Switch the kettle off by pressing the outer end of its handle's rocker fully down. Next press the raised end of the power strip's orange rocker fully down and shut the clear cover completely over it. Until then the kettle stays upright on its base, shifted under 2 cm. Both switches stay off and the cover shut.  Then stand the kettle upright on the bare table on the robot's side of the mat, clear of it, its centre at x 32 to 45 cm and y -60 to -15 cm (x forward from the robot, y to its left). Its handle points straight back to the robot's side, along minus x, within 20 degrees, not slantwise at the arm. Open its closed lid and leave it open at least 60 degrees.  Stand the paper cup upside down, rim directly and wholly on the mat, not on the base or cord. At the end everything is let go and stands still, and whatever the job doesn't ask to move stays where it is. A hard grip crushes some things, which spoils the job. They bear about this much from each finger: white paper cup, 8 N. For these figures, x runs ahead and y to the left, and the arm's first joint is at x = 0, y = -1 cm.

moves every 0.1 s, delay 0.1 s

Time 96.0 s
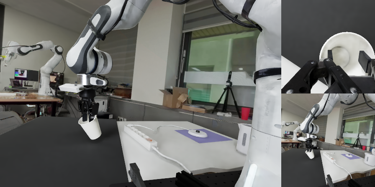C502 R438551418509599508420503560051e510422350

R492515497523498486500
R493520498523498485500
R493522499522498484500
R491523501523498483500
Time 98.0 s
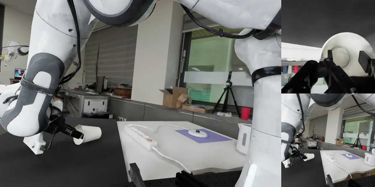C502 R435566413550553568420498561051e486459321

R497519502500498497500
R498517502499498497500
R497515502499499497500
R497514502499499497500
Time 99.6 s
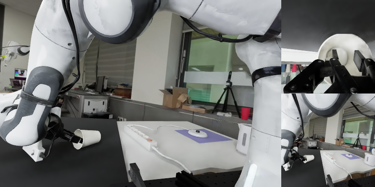C502 R434572414551552569420499559035e486466323

R497495492
R492490485
R488484480499500501500
R487480478497500502500
R490475479493500505500
R494472482488500507500
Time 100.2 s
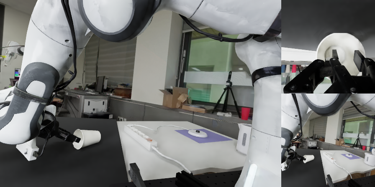C502 R429569410549553569419498559035e486464322

R500468486482501511500
R505469488477501514500
R510472490474501517500
R513474490472500518500
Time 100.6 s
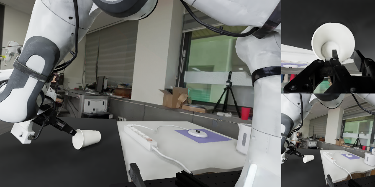C502 R425560409544564562419498559035e488453324

R516479489472500518530
R518483488472500518530
R519489489472500518527
R519494490473500519518
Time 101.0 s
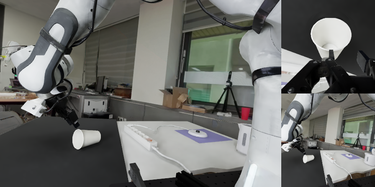C502 R426554411532584544420500560050e495436332

R520497493474500519510
R520499495474500519500
R520499497475500519500
R519499498476500519500
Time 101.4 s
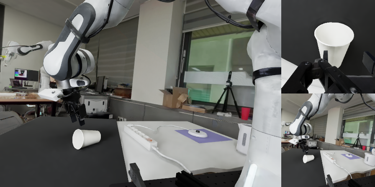C502 R430553414517596521420501560065e503427343

R518498499477500519500
R517498499477500519500
R516498499477500518500
R516499500478501518500
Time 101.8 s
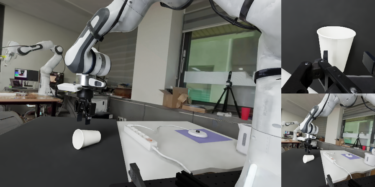C502 R434553417499600496419502559065e512424355

R516500500478501517500
R516501499477501516500
R514504498476501515500
R510507499476501515500
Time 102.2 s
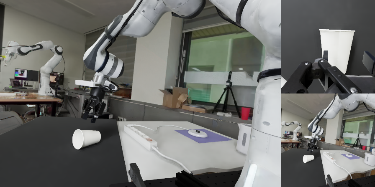C502 R438551421481595474419499558065e522424366

R505513499477501515500
R500517497478501514500
R497519495482502511500
R494519494485502509500
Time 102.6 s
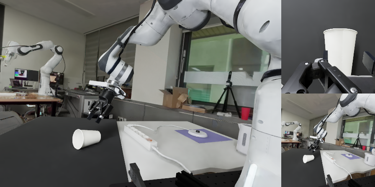C502 R442552422468583455418499558065e529430376

R493518492487502508500
R493517491487501507500
R495517491487501507500
R496515492489502505500
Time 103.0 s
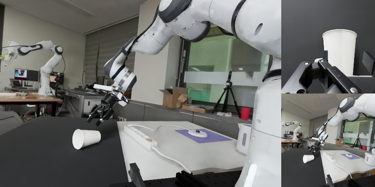C502 R441554422461575447418499558065e532437381

R497513493492502503500
R497511492495502501500
R496508491496502499500
R496507490497501499500
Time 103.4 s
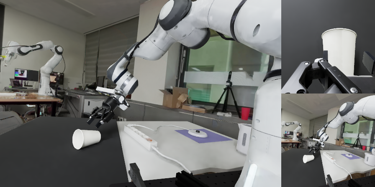C502 R441556423457569442418498558065e533442385

R497507490497501498500
R499508492498501498500
R500507494
R501505497
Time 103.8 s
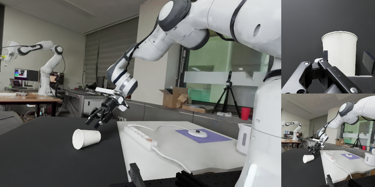C502 R440557421456567440419499558065e533443385

R502503499
hold
hold
R501498501
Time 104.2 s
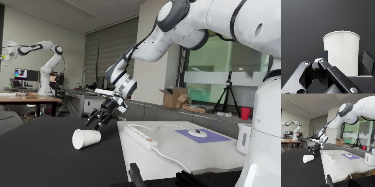C502 R440559420457567440419500558065e532444385

R500498501
R500498501
R500498501
hold
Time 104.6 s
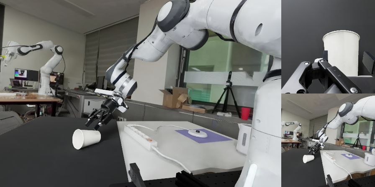C502 R440559420457568440419500559065e532444385

hold
hold
hold
hold
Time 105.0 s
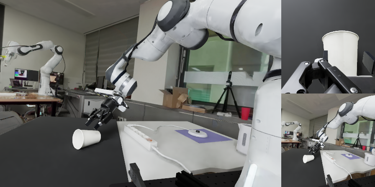C502 R440558421457568440419500559065e532443384

hold
R502508499
R502515500500501500500
R502515500
R500519500
R499521500
R498518500
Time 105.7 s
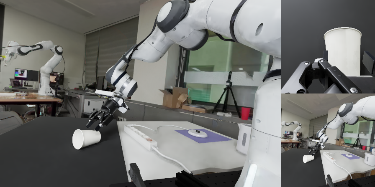C502 R441561420458568440419501559065e531444385

R497518501
R496517502
R496514503
R496513503
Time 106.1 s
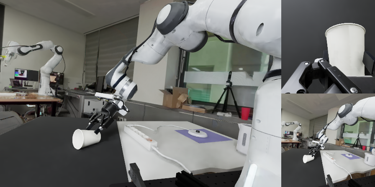C502 R442564420458568440420502560065e531446385

R495512504
R496513504
R496514504
R496516504
R496516503
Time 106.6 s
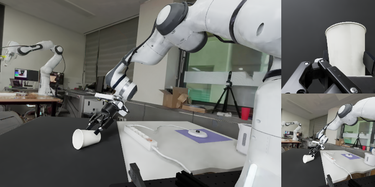C502 R441564420458568440420502560065e531446385

R496517503
R497517503
R497517502
R498516502
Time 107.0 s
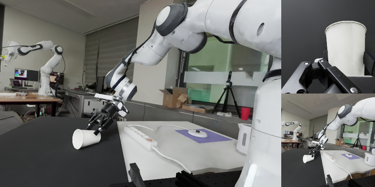C502 R441565420457568441420502560065e531447385

R498516502
R497513503
R496510504
R496507504
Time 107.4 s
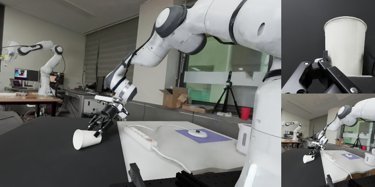C502 R441568420457568440420502560065e531448386

R497505503
R498505502
R498504501
R499504501
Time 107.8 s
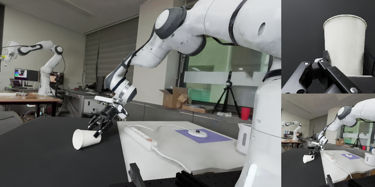C502 R441568420457568441420501559065e530449386

R499503500
R499503500
R499503500
R500494499
R501485499
R502474499502500499500
R502463498503500497500
R503452497507500494500
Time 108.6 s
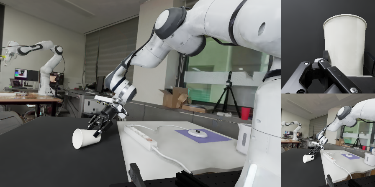C502 R440568421457568441419500559065e530450386

R506445494510501491500
R510443491512501488500
R514443489513501486500
R518458489509501488500
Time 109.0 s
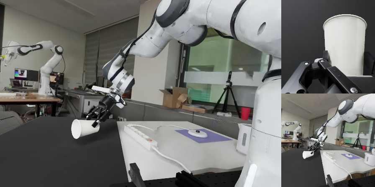C502 R437555423459575448419496559065e530439382

R520473489506502490500
R521487490502502493500
R520495492501502494500
R518497493500502495500
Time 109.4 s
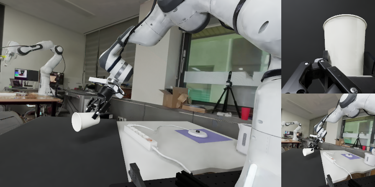C502 R437547422463580453419497558065e529430376

R515495493500502495500
R512494492500501496500
R510494492
R507497493
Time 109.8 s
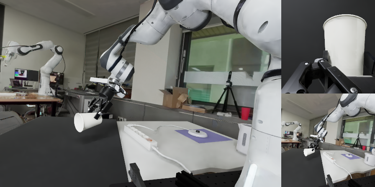C502 R440546422465581454420499559065e530428375

R504500496
R501502499
R499503501
R498503502
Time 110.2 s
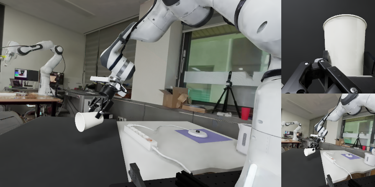C502 R442545420466582454420501560065e530426374

R498502502
R498502502
R498502502
R498502502
R498502502
R498502502
R497501502
R497500502
R497500502
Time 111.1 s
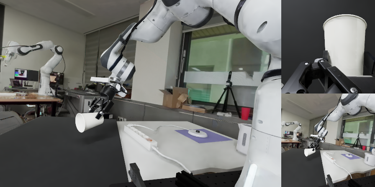C502 R442546420466582454420501560065e530426374

R498499501
hold
hold
hold
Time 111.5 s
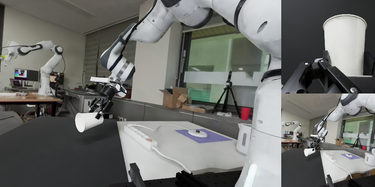C502 R441546421466582454420500560065e530427375

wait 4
R514496505502500498500
R527492511503501496500
R539487515505501494500
R547483516506502493500
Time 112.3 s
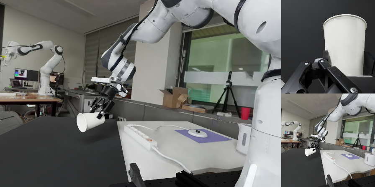C502 R444546423467583455420500560065e531426375

R552479513506502492500
R553478510506502492500
R554479508506502491500
R554481507507502491500
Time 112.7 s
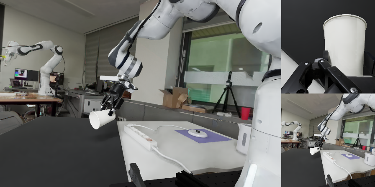C502 R456543431472588461420501561065e535422373

R554483507506502491500
R554485507507503491500
R553488509507504492500
R552490509507504492500
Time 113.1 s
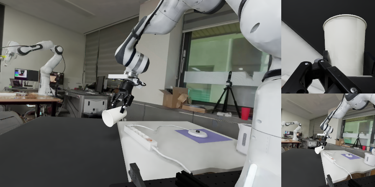C502 R470539436479592466421504561065e538416370

R552493510508504492500
R552494511508504492500
R551495511508504492500
R550496511508504492500
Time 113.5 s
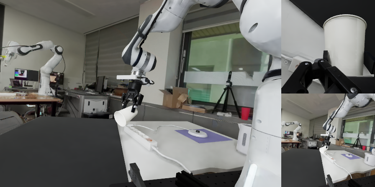C502 R485539441485595472422506562065e541413368

R550496512508504492500
R549496512508504493500
R549495512508504493500
R550495512509504493500
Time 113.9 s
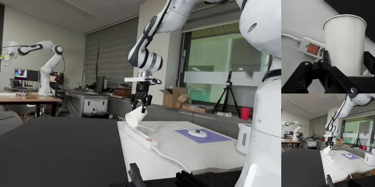C502 R499540447493597479423508563065e543411367

R549495511509504493500
R549495511509504493500
R548494511508504493500
R548494511508504493500
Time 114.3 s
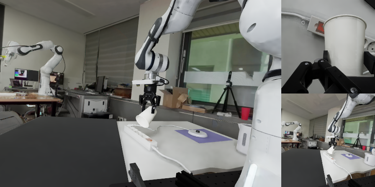C502 R513540453500599486425509565065e545410366

R548494511508504494500
R548495512509504494500
R548495511509504494500
R547495511508504494500
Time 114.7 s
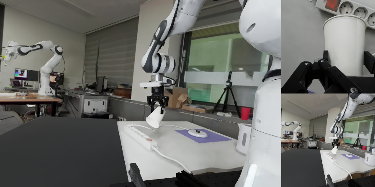C502 R527541459507599493426510567065e547409366

R546495511508504494500
R546494512508504494500
R546495512509504494500
R546496513509504494500
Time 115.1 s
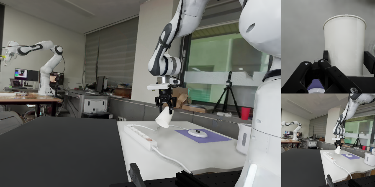C502 R542540464514599499428511569065e549409367

R545498513509503494500
R545499513508503494500
R545500514508503494500
R545501515508503494500
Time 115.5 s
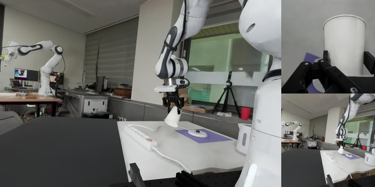C502 R555540469522597506430511571065e550409368

R545501517509503494500
R546501517509503494500
R545501517509503494500
R545501517509503494500
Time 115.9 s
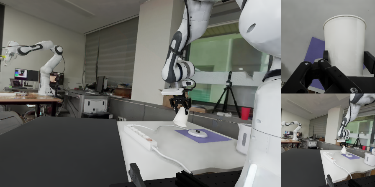C502 R570540474529595512432511572065e551411370

R545501518509503494500
R545500520509503494500
R545500521509503494500
R545499523509503493500
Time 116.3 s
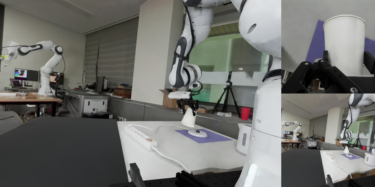C502 R583541479535592518434511574065e551413373

R545499524509503493500
R545499525509503493500
R545499526509502493500
R545499526509502493500
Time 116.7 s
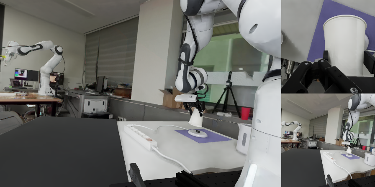C502 R597542484542588523436511576065e551418377

R546499526510502493500
R547498526510502493500
R547498527510502493500
R547497527510502493500
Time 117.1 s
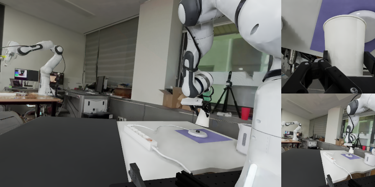C502 R611543489549583528438510578065e552424381

R547497528510502493500
R547497528510502493500
R547497528510501493500
R548496529510501492500
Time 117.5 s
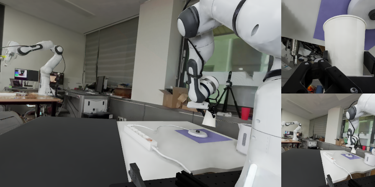C502 R624543494555577532441509580065e553431386

R547497529510501493500
R546497529510501493500
R539503527509501494500
R534508525509500495500
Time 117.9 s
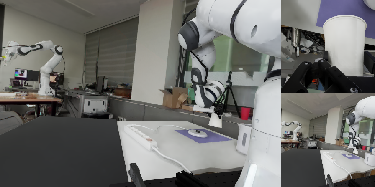C502 R638544499561571535442509581065e555440391

R523518521508500496500
R516525518507500497500
R509527515506500498500
R505525514505500499500
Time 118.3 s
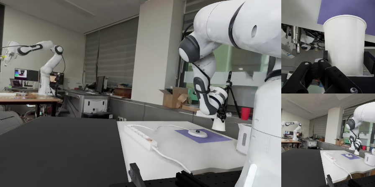C502 R645552502564567537443509582065e557450394

R504516513505500500500
R505509513505500500500
R505504513505500500500
R505502512505500500500
